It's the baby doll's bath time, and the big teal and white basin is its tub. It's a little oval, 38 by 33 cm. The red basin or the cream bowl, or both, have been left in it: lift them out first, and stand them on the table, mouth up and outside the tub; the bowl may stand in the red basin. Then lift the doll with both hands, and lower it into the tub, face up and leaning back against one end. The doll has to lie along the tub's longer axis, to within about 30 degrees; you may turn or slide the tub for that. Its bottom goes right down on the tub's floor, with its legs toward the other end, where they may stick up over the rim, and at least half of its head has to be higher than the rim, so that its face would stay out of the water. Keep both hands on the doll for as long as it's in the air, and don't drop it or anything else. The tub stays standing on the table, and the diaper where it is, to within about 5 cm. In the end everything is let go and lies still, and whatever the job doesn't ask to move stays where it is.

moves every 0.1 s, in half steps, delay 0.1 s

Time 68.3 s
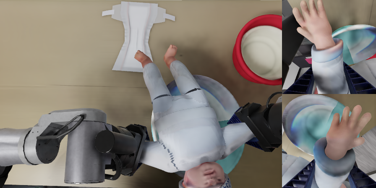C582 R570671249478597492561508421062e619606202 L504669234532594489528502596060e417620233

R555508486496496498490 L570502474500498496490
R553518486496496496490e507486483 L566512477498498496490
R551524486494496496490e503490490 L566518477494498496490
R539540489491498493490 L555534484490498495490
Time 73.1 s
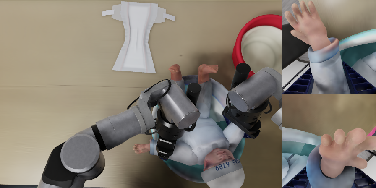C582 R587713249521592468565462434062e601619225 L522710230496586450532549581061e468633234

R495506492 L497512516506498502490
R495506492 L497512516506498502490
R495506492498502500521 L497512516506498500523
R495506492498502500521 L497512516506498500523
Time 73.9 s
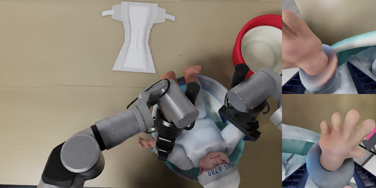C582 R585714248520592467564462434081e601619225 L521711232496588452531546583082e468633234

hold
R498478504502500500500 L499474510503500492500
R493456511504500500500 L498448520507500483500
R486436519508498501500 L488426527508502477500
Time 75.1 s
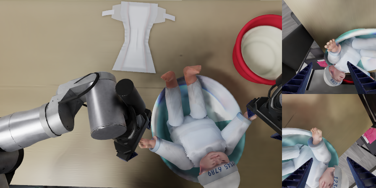C582 R595680253512598484568480429081e613600211 L500677241523594473544515588083e423617236

R515472507506500504500 L494492498
R504486506504498504500
R506486505
R504486504
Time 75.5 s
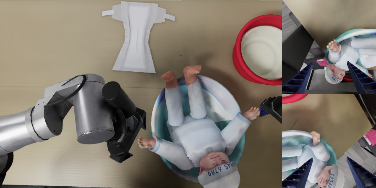C582 R598674253509599489568485428081e616596206 L497674241524594475544513589083e419616234

R504486504502498502500
R506486504
R504488504504500502500
R500492504
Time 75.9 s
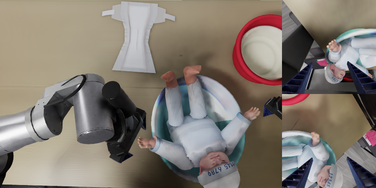C582 R600672253508599490569487428081e616595204 L497674241524594474544513589083e419616234

R498496504
R496498502
R496498502
R496498502
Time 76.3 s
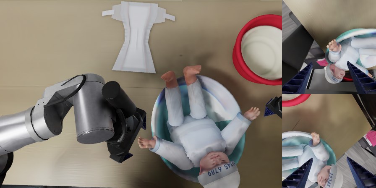C582 R600672254508599490568487428081e617595204 L497674241525593474544513589083e419616234

R496498502
hold
hold
hold
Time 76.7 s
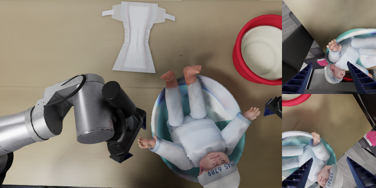C582 R600672254508599491569488428081e617595204 L497674241525593474544513589083e419616234

hold
hold
hold
hold
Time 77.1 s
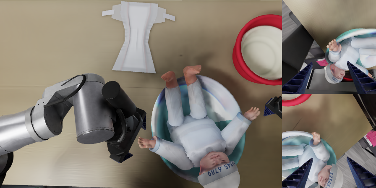C582 R600672254508599491569488428081e617595204 L497674241525593474544513589083e419616234

hold
hold
hold
hold
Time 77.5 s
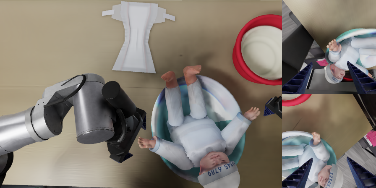C582 R600672254508599491569488428081e617595204 L497674241525593474544513589083e419616234

done
